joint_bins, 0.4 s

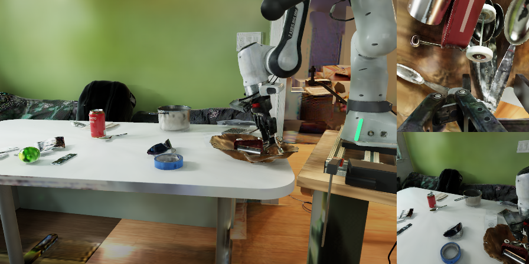R joints 14 9 9 -157 -7 153 165, 288 125 53, -22 -13 -97, 70 -71 -6, 51. Camera -30 1141 352, 51 -83 -25, -85 -52 0

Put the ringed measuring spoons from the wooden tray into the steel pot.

133 128 124 127 130 129 127 0
